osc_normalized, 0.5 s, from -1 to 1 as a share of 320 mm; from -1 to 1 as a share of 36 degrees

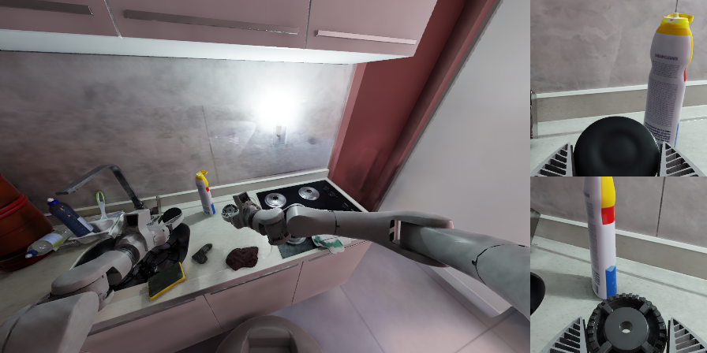R 549 181 149, 66 55 -51, 65 -76 1, 72. L 484 415 180, 91 11 -41, 12 -99 0, 75. Base. Camera 54 26 660, 84 -1 -54, 0 -100 0

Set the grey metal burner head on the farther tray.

[0.395, -0.235, 0.061, -0.049, -0.056, -0.257, -0.03, 0.000, 0.000, 0.000, 0.000, 0.000, 0.000, -0.08, 0.000, 0.000, 0.000]
